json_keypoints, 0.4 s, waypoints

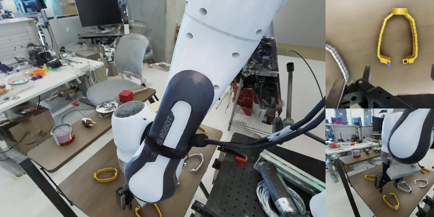R 493 184 49, -3 1 -100, 25 97 0, 89. Camera 272 421 611, 43 -71 -56, -86 -52 0
{"arm": {"points": [496.9, 183.6, 168.5, 479.5, 131.6, 48.7, 507.2, 236.9, 48.5]}}

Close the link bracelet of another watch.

{"arm": {"points": [490.6, 182.9, 162.8, 474.7, 130.6, 42.9, 505.4, 235.0, 42.7]}}
